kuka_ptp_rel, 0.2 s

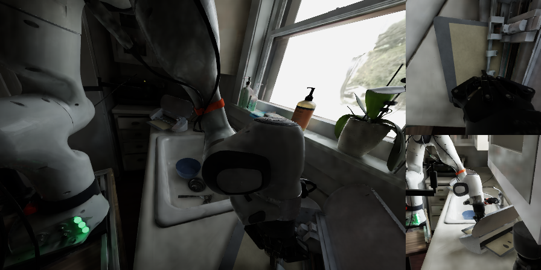R joints -26 15 -20 -138 -6 168 121, 385 -419 56, 10 -27 -96, 34 -89 29, 0. Camera 120 -421 441, 56 71 -42, 81 -58 11

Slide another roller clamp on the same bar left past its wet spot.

PTP_REL {A1 0.78, A2 0.27, A3 -0.18, A4 0.40, A5 -0.10, A6 -0.23, A7 0.74}
GRIP(0.7)
